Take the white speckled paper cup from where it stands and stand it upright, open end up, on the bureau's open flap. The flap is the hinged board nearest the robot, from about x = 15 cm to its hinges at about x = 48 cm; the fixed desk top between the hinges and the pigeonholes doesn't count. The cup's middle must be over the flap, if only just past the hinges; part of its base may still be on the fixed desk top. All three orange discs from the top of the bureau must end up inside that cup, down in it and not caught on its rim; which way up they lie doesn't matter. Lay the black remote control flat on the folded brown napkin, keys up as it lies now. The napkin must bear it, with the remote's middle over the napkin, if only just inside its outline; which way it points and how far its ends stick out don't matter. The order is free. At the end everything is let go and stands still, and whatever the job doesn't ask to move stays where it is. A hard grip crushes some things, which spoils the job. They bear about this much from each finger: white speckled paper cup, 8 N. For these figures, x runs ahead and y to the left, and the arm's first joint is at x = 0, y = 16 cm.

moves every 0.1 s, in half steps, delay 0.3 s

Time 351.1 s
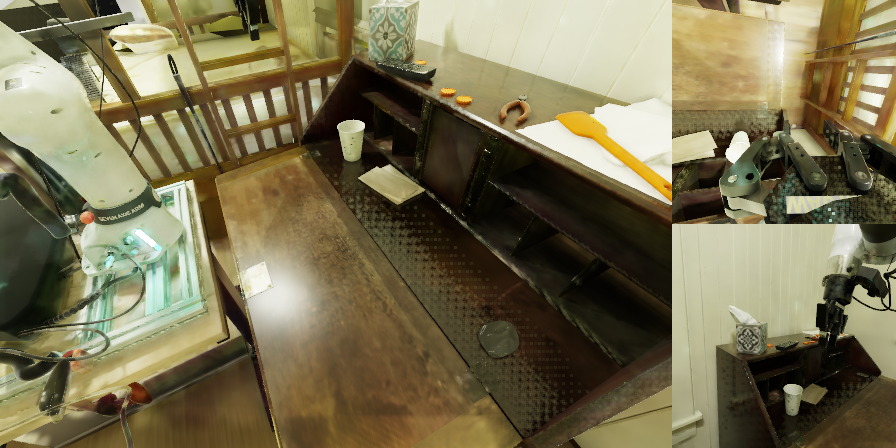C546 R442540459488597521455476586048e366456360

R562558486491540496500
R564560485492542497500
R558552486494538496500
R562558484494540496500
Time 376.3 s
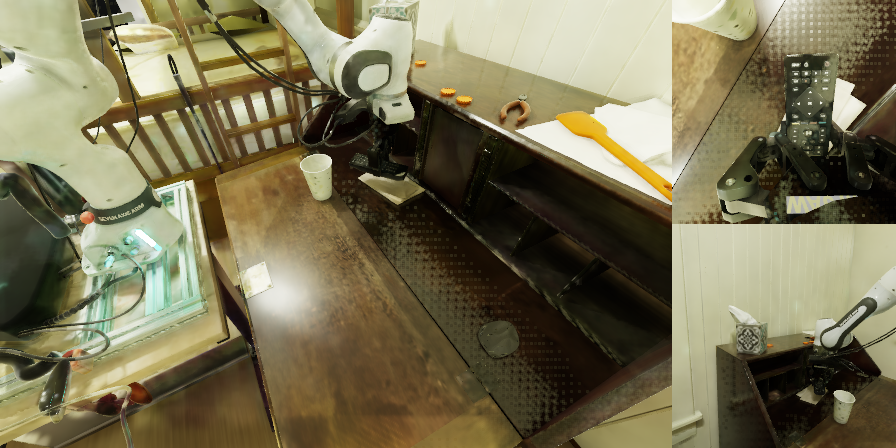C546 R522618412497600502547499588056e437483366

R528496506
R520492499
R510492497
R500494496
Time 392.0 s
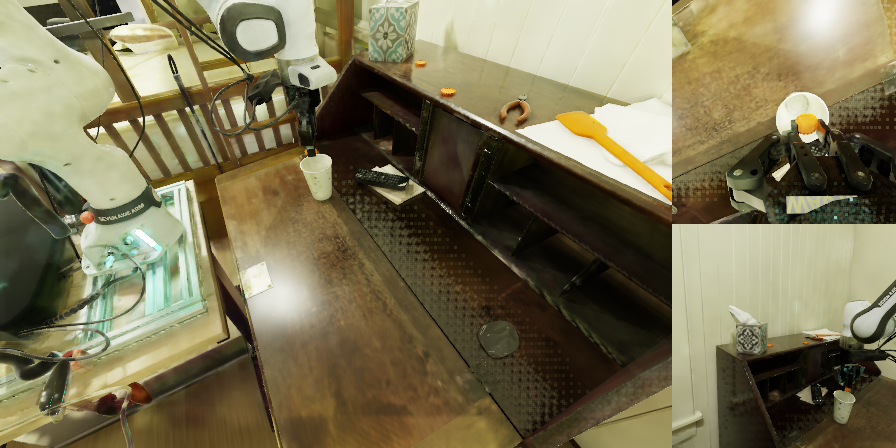C546 R476596408499600500503500600030e390457372

R511578512
R510572511
R512566510
R513548507
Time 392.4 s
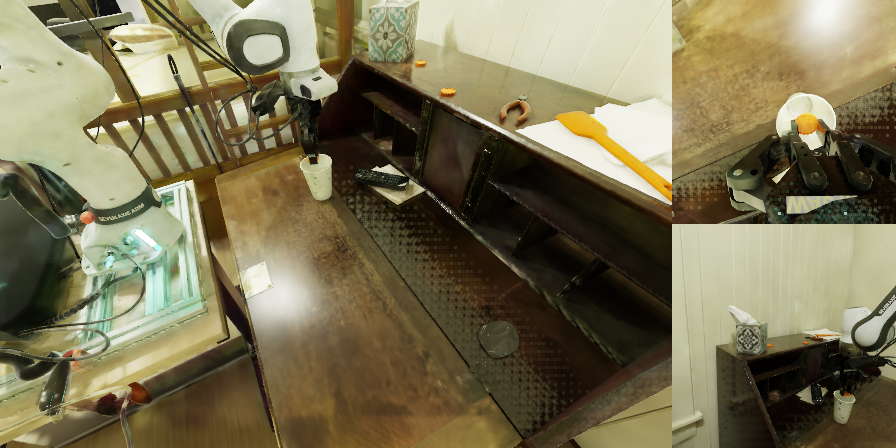C546 R476602407500600499503501600030e395458372

R513534507
R513520509503500501514
R515514508503498501506
R515512508503500501506
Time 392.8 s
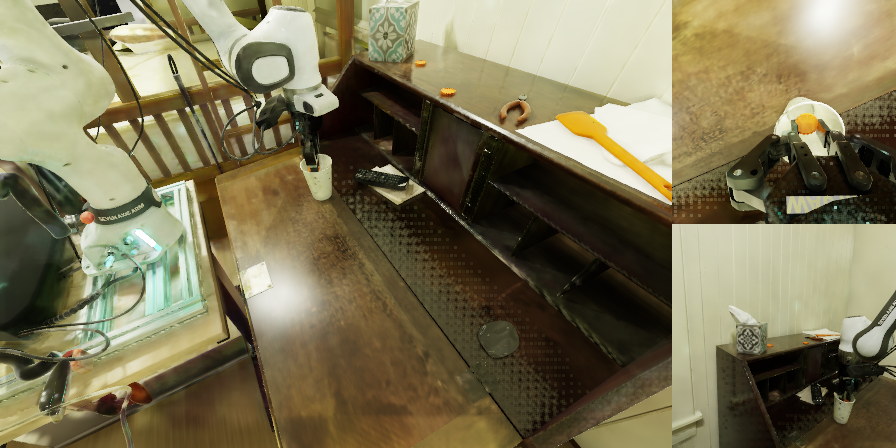C546 R476611408499600499503501600030e403461372

R515512508
R507488505
R499464503
R491420500
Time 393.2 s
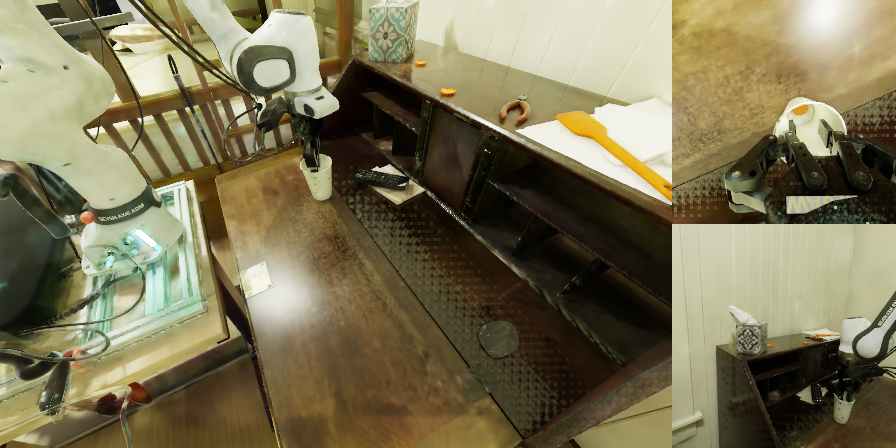C546 R476611408500600500503500600036e404461371

R483380497
R490346498
R496328500
R519336506500490500526
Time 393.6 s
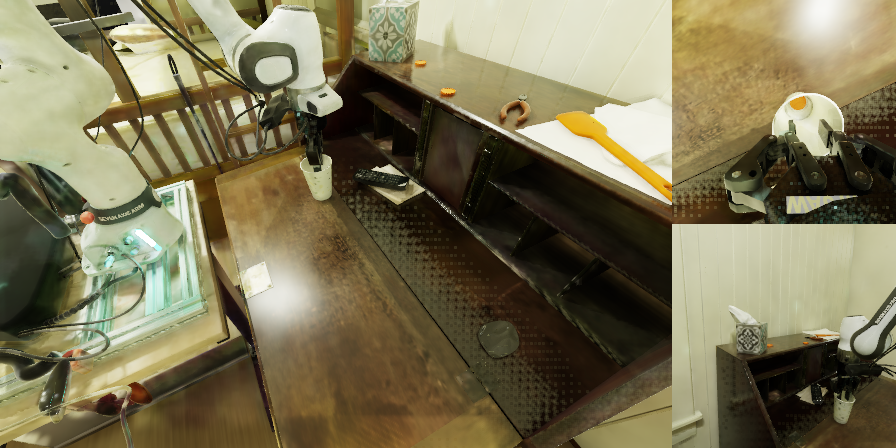C546 R478608408499600501504499600036e402461372

R540350509502488499526
R557388511504486500523
R567420513506486504513
R573446515505484504500
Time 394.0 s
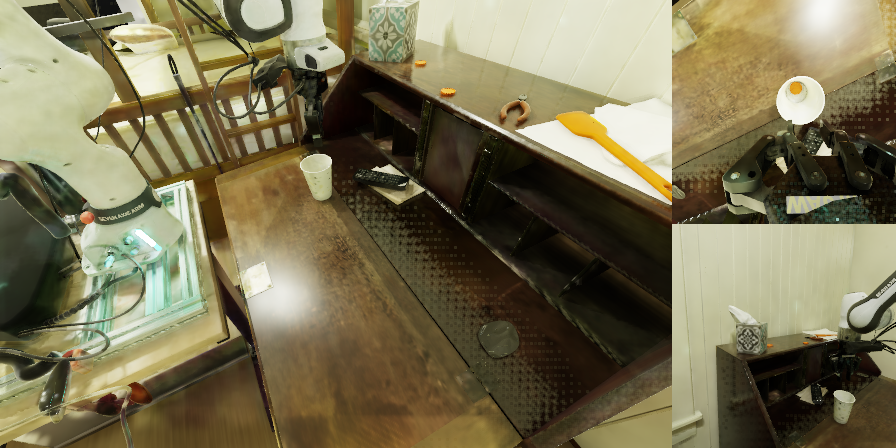C546 R481589408501600499504501600040e388457372

R549472513504488507500
R556480514503486505500
R565480512503486505500
R578472512502484504500
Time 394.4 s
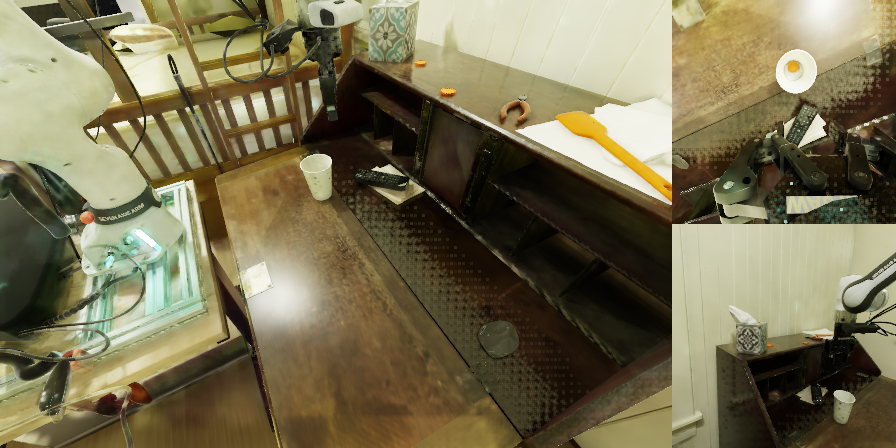C546 R492573408505600500500500600063e386456372

R558476508501486506500
R564476510501486506500
R568476510500486504500
R581472513500484504500
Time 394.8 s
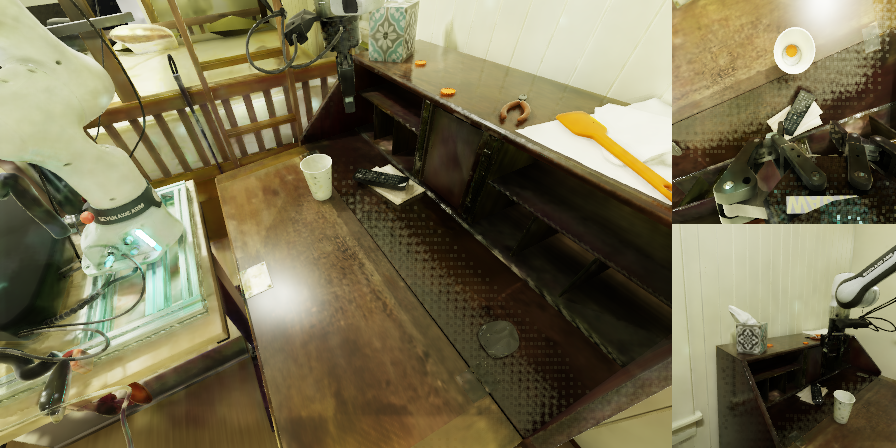C546 R503569410506600501495499600063e394458371

R561478509500486504500
R566478511502486504500
R572478513502486504500
R582474514502484504500
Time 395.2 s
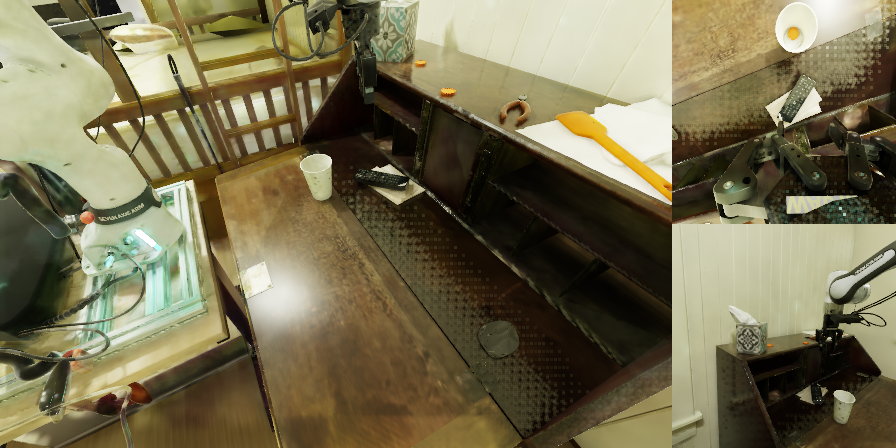C546 R513566411506600501492499600063e402460371

R561478514500486504500
R566480515500486504500
R572480517500484504500
R584476520502482504500
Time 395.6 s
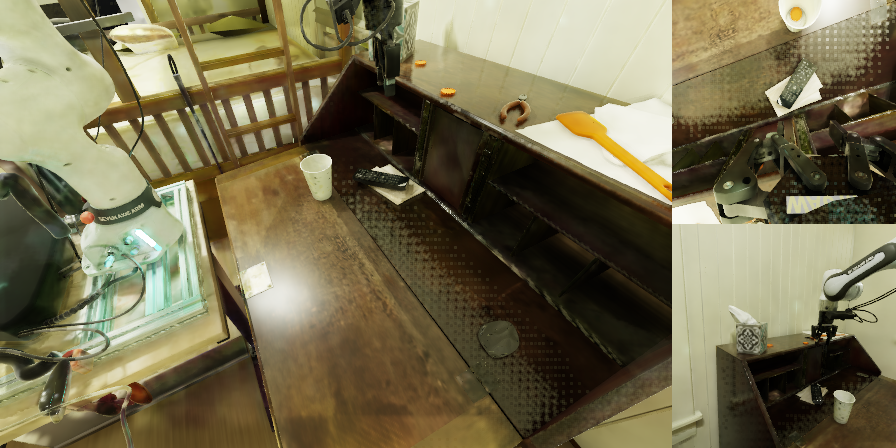C546 R524563411508600502488499599063e410463370

R564482519502484504500
R569484521502484504500
R572484522501484502500
R574480523501484502500
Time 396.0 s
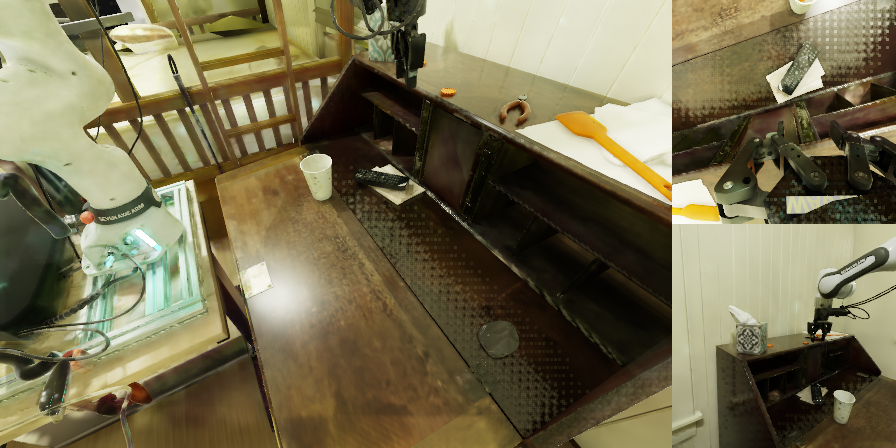C546 R535560412508600502484499599063e418468370

R566482523501484502500
R557486520500486504500
R548488520500486504500
R541488519499486503500
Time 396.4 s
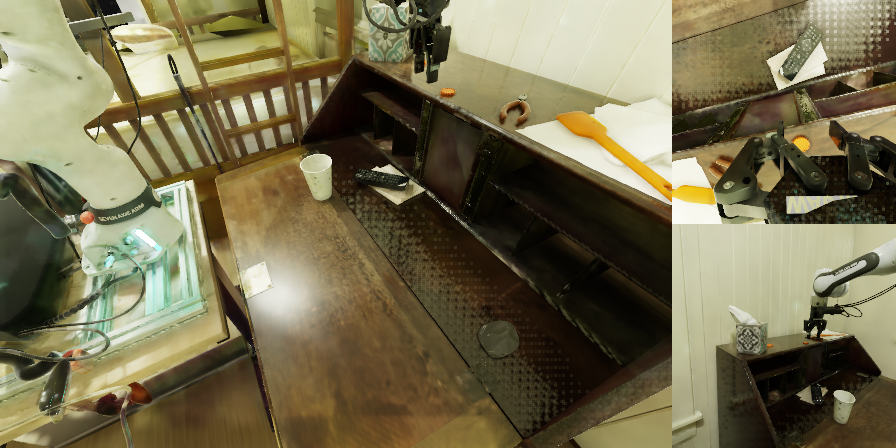C546 R546558413510599502481500598063e426474371

R534488518501488502500
R527488518501488502500
R520486517502488504500
R517486516500488504500
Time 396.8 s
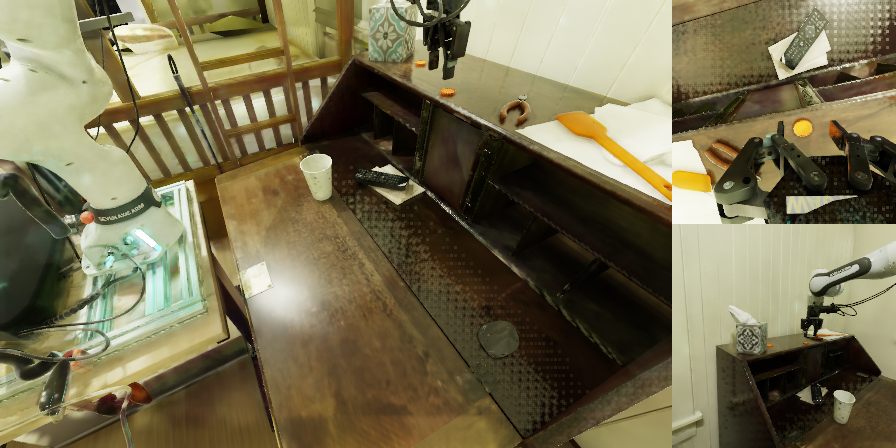C546 R553558414510599502478500598063e432480372

R516486514499488503500
R516488514499488503500
R510490515501490502500
R503490514502490504500
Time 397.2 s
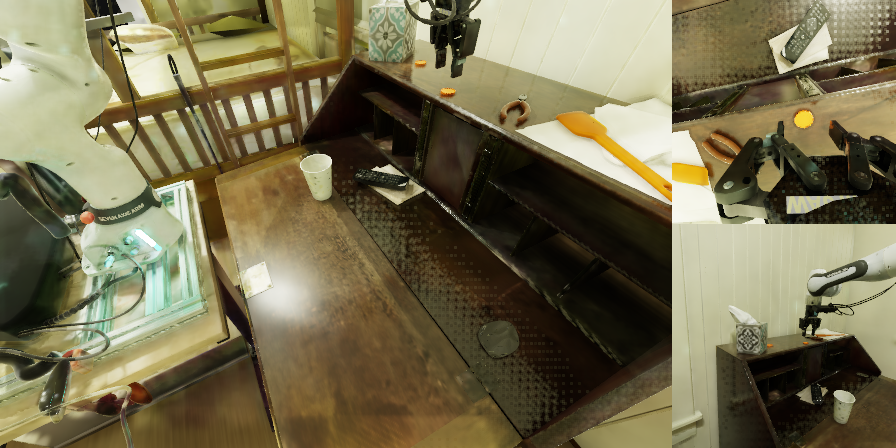C546 R557557414510599503477500597063e436483373

R497490513500490504500
R495490512500490504500
R493488513500492504500
R493490513499492503500
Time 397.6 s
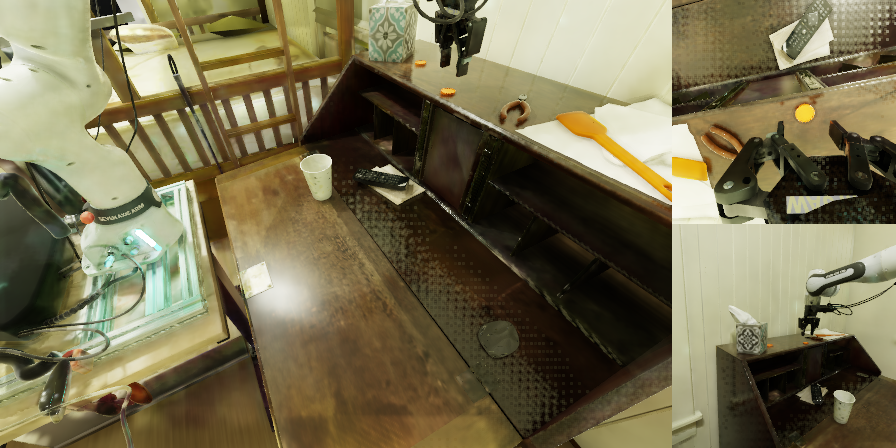C546 R560557414511599503476500597063e438485374

R495490512501492502500
R496494509
R497498504
hold
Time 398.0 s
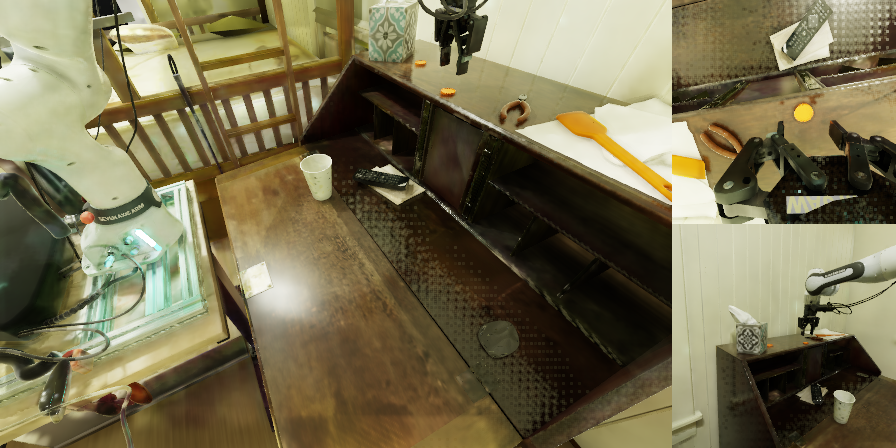C546 R559556415510599503474500596063e438486374

hold
R497502504
R497500504
R497500504
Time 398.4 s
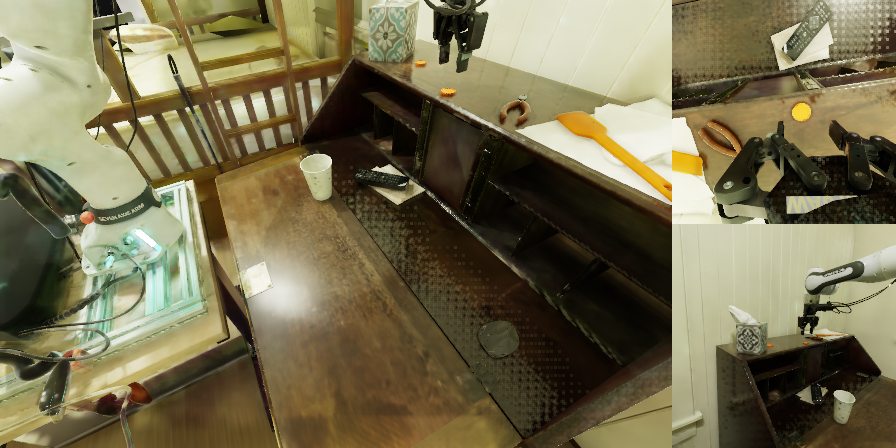C546 R559556416509600502471501596063e438486375

hold
hold
hold
hold
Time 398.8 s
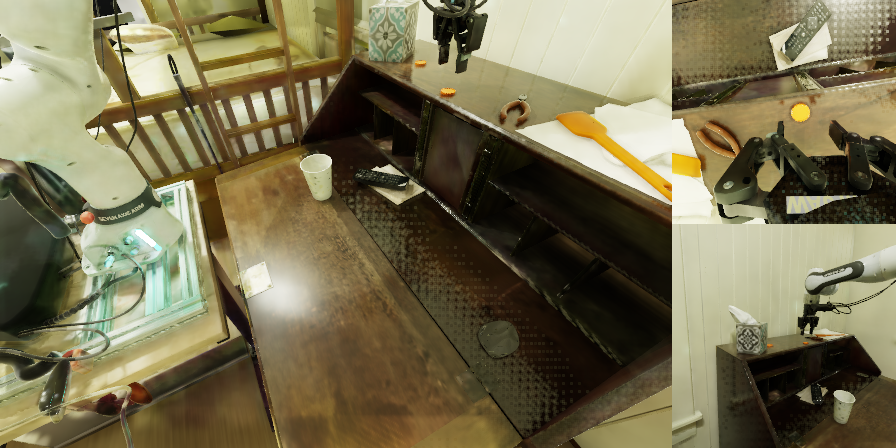C546 R559556416509600503472499596063e438486374

R500524500
R503548501
R504564503
R505572504
R505560504
R505544504
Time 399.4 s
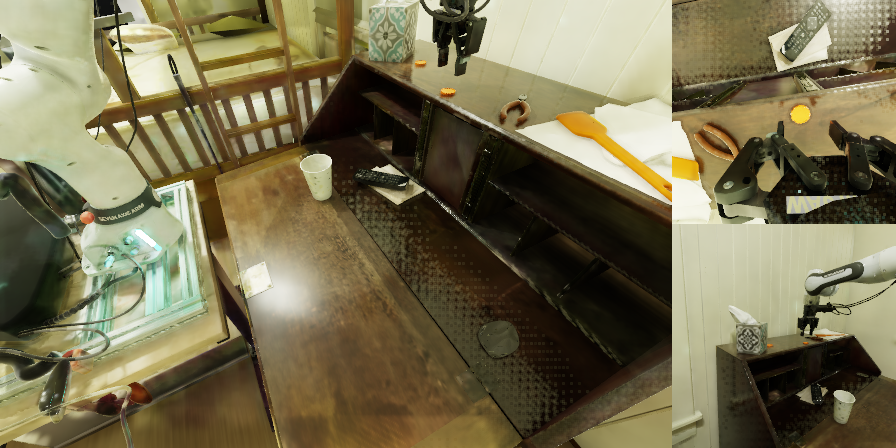C546 R559559416508600503472499596063e439487374

R504528503
R504520503
R502518504
R502520504
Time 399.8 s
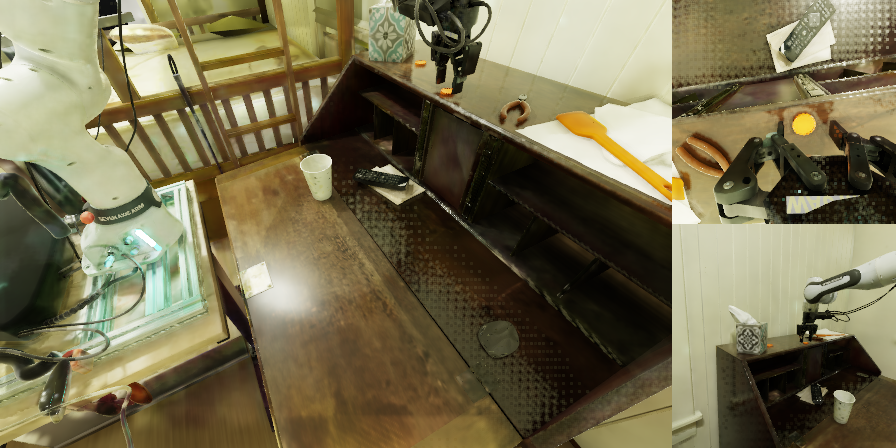C546 R559567416508600504472498596063e440489374

R502518504498502496460
R501514502498502496460
R499506503499502498460
R496510502499502498460
